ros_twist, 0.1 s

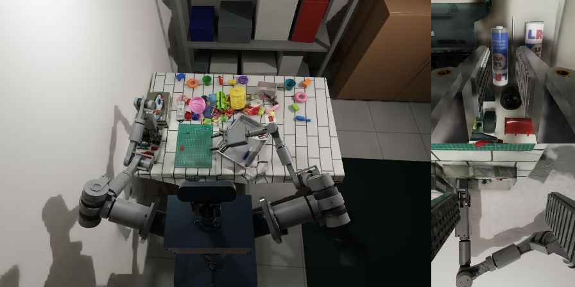R 424 10 163, -1 90 -43, -100 0 1, 66. L 558 372 30, 2 0 -100, -10 -99 -1, 21. Camera -200 -37 1321, 47 2 -88, 0 -100 -2

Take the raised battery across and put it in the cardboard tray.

right_twist: {linear: {x: 0.000, y: 0.000, z: 0.000}, angular: {x: 0.00, y: 0.00, z: 0.00}}
right_gripper: {position: 0.067}
left_twist: {linear: {x: 0.000, y: 0.000, z: 0.000}, angular: {x: 0.00, y: 0.00, z: 0.00}}
left_gripper: {position: 0.027}
